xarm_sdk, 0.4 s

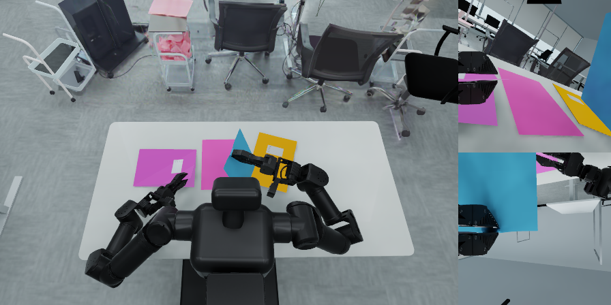R 324 -11 338, 33 94 3, 1 -3 100, 9. L 331 237 65, 79 -57 -21, -44 -30 -84, 10. Camera -187 22 1353, 45 -1 -89, 1 -100 1
right.set_servo_cartesian([324.3, -11.2, 337.8, 88.3, -1.0, 161.0])
right.set_gripper_position(68)
left.set_servo_cartesian([331.4, 237.4, 65.0, -104.3, -29.5, -118.4])
left.set_gripper_position(81)

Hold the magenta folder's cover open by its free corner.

right.set_servo_cartesian([280.5, 93.0, 335.2, 86.1, -0.2, 173.3])
right.set_gripper_position(0)
left.set_servo_cartesian([331.2, 237.3, 64.2, -104.0, -29.4, -118.5])
left.set_gripper_position(88)
